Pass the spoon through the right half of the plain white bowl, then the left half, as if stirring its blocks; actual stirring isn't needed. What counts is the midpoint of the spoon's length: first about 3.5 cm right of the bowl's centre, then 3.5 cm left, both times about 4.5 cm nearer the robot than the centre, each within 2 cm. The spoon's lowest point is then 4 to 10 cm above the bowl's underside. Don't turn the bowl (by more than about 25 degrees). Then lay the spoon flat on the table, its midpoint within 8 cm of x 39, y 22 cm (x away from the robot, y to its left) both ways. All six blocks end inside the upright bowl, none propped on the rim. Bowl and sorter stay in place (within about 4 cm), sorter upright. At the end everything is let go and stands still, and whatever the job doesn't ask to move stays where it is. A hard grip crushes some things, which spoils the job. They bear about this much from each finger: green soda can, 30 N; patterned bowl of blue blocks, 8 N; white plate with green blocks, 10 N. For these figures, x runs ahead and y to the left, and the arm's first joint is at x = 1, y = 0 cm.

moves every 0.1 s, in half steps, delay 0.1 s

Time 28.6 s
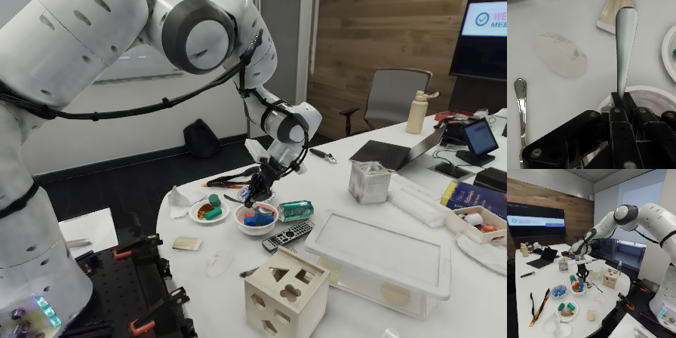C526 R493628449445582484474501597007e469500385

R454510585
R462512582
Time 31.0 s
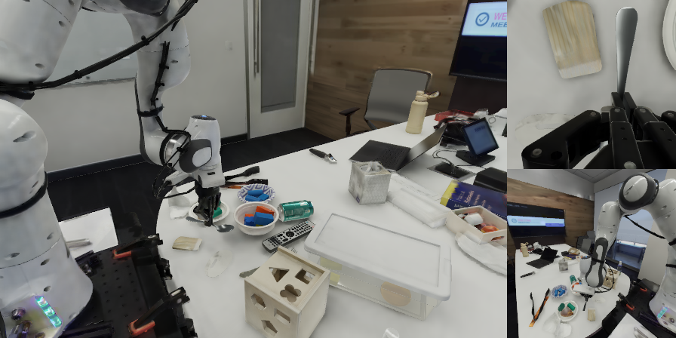C526 R463648446497600499541502591007e439483402

R513556514501502494493
R512548520
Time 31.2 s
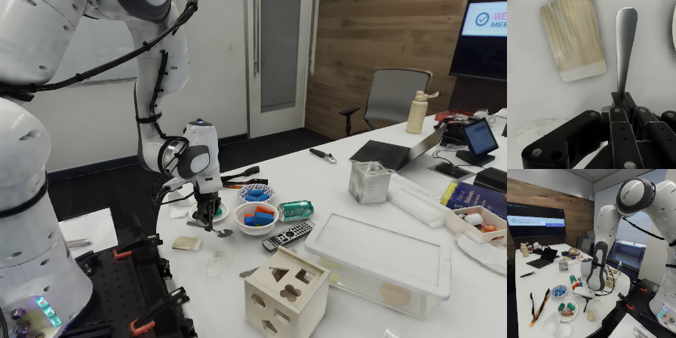C526 R463650446498600498542502591007e439485404

R512542522
R512540522
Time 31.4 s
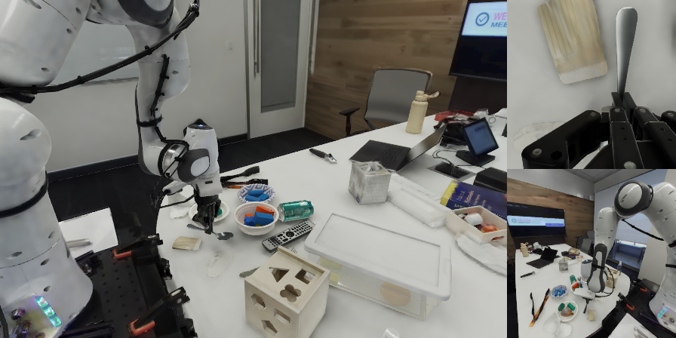C526 R463653445498600498542502591007e439487406

R510540523
R510540521
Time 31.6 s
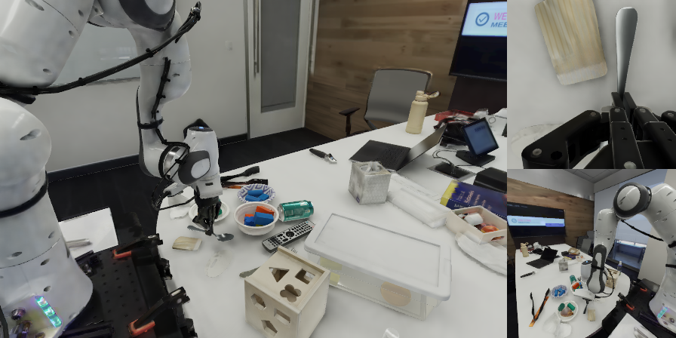C526 R463654446498600498542502591007e440488406

R510538521
R510534521
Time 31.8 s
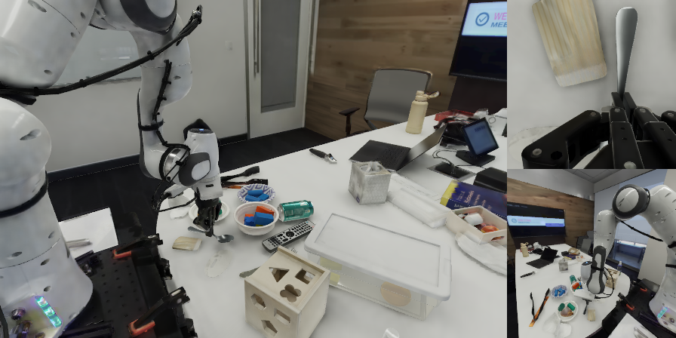C526 R463656446498600498542502590007e440489407

R510528521
R510524521
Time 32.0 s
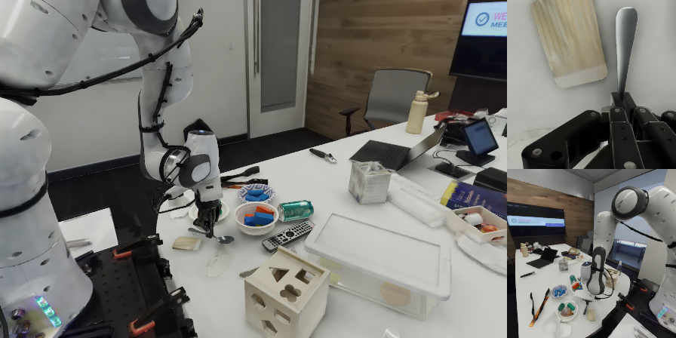C526 R464656446498600498543502590007e441490407

R510520521
R507520519
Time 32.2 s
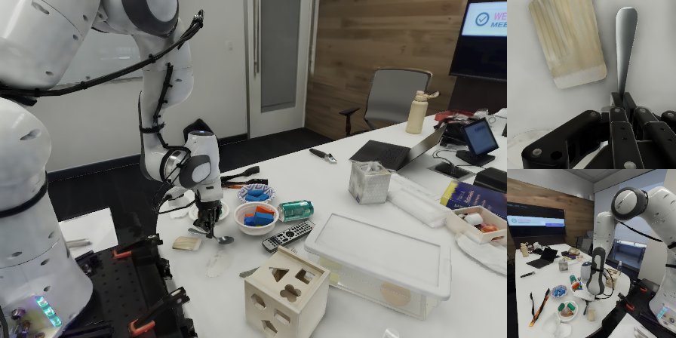C526 R464657446498600498542502591007e441491408

R507518515
R504514511
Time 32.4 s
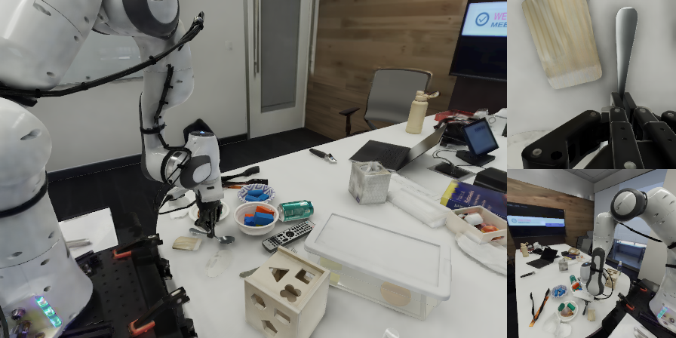C526 R464658447499600499542501591007e441492409

R501508506
hold
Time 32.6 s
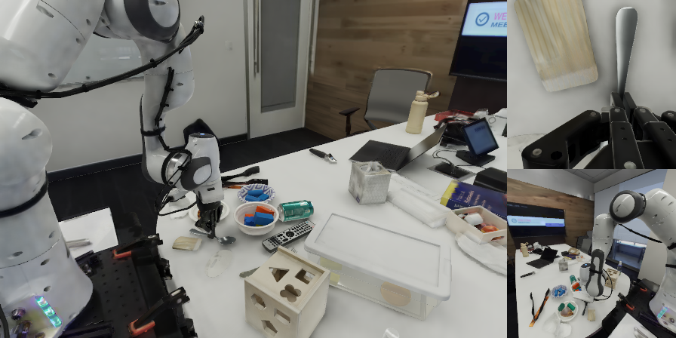C526 R465659448500600499542501591007e440493409

hold
R500496498
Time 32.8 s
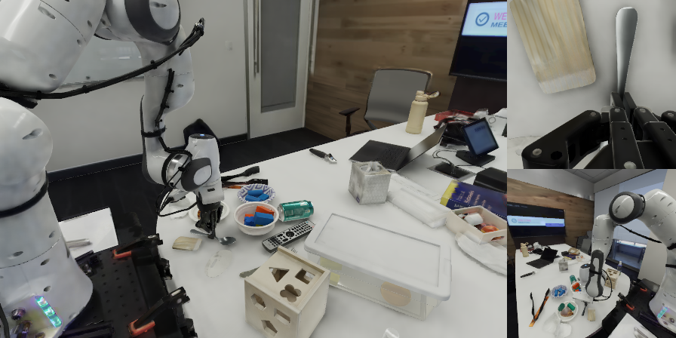C526 R465659448500600499542501591007e440494410

R500496498
R500496498
R500496498
R500496498
R500496498
R500496498
R500496498
R500496498
R500496498
R500496498
R500496498
R500496498
R497498496
R497498496
R497498496
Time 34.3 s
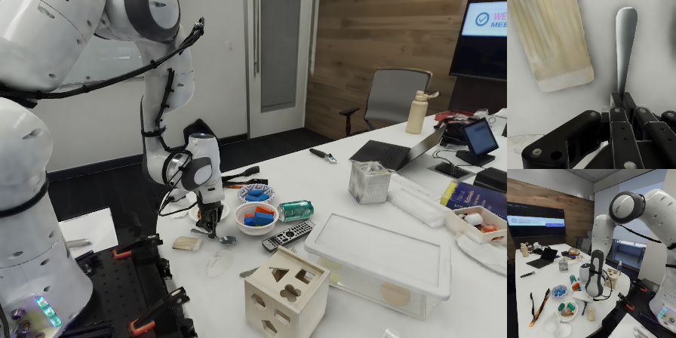C526 R465659448500600499542501591007e440493409

R497498496
R497498496
R498498498500500500523
R498498498500500500523
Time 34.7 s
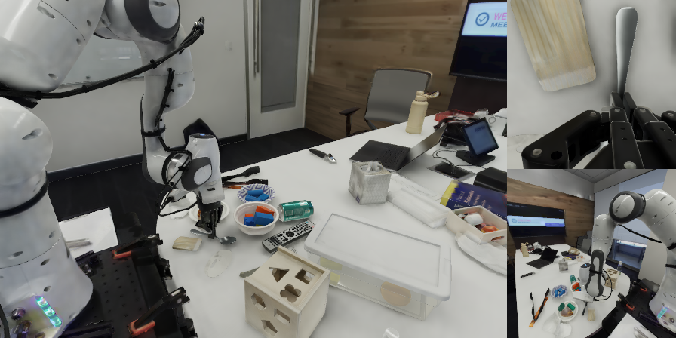C526 R465659448500600499542501591007e440493409

R498498500500500500523
R498500500500500500514
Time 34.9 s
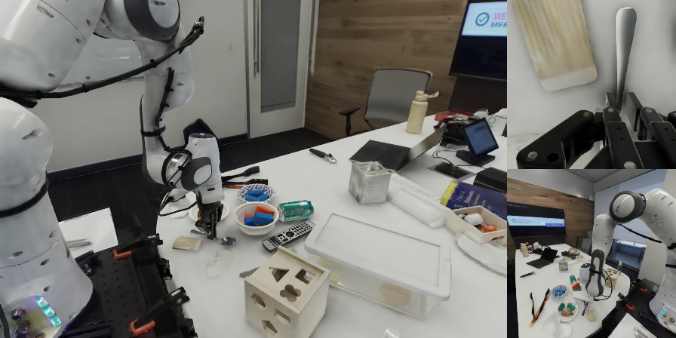C526 R465659448500600499542501591024e440493409

R498478502500500500506
R498456502
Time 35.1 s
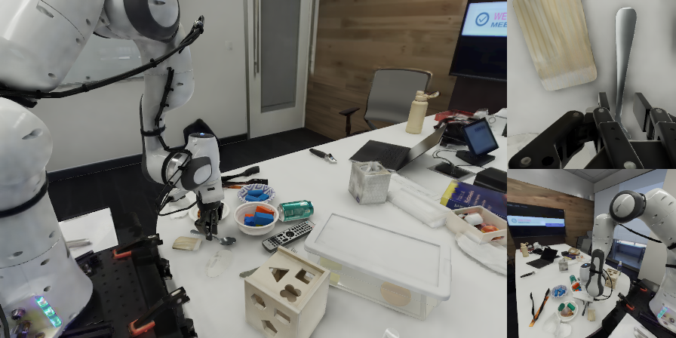C526 R465658448500600499542501591031e440492409

R498422502
R498394498
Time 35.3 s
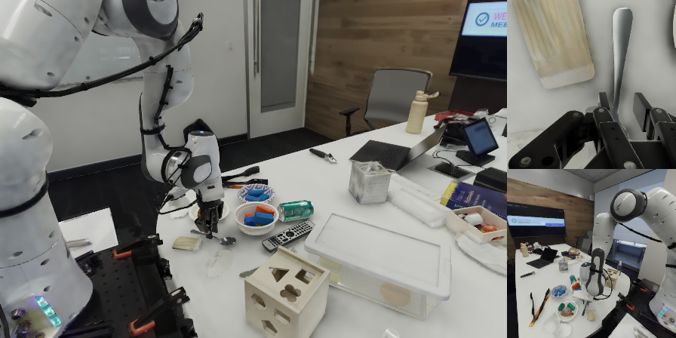C526 R465655449501600500542500591031e439490407

R495372495
R493362493
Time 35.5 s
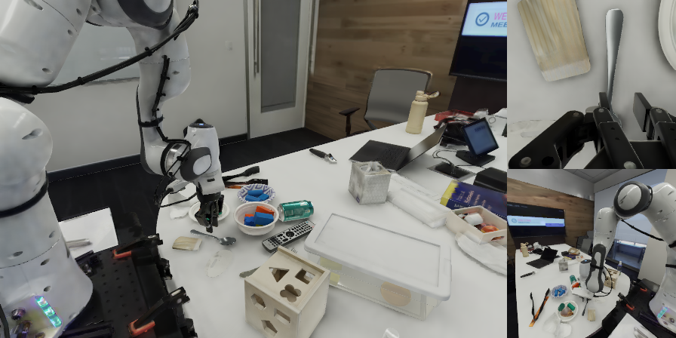C526 R466649449501600501542499591031e438485405

R492360489
R492362487
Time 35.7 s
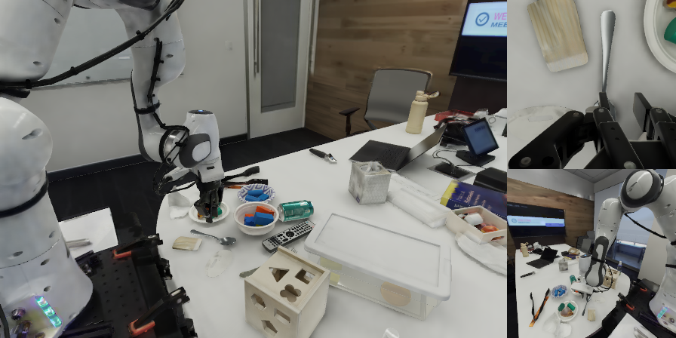C526 R466637450501600500542499591031e434476399

R490402488
R490442490
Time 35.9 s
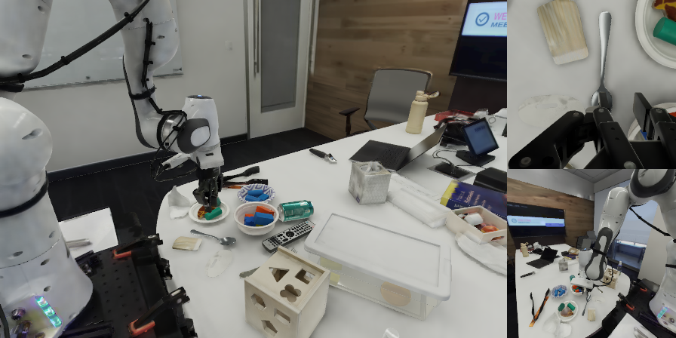C526 R466628450501600500542499591031e431470393

R492476491
R493498493
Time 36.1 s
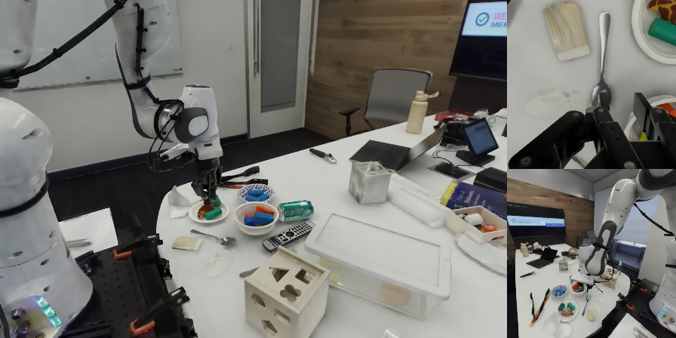C526 R465625449501600500542499591031e430468391

R495506497
R498504500
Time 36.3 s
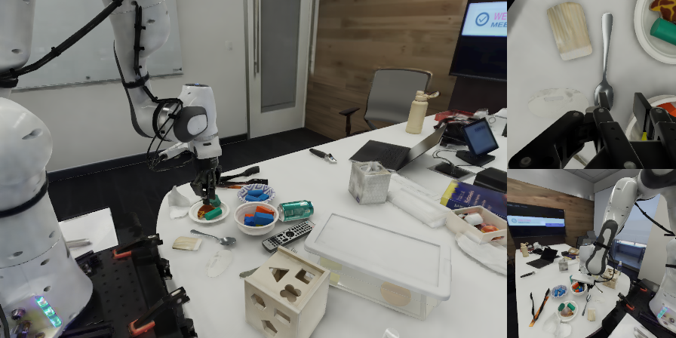C526 R465625448500600500542500591031e429467390

R499504504
R501502506
